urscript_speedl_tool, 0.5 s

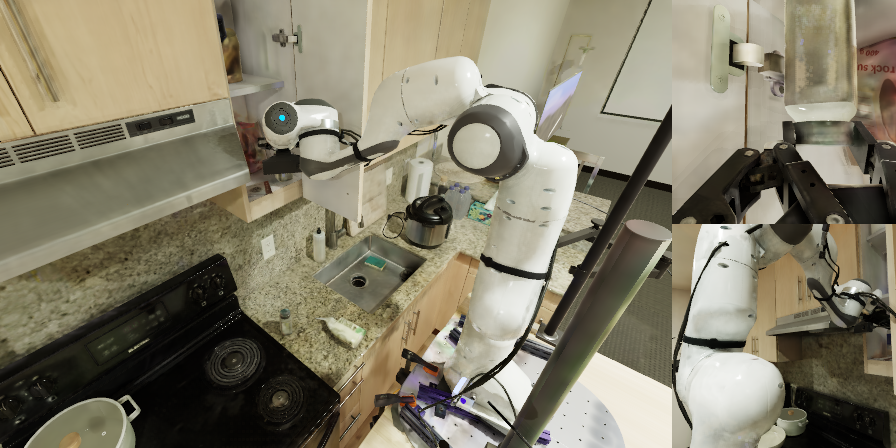R -171 366 991, -16 49 86, -98 0 -18, 44. Camera 1150, 0 56 83, 100 0 0

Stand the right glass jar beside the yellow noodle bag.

speedl(in_tool([0.001, 0.000, 0.000, 0.00, 0.00, 0.00]), a=5)
rq_move(241)
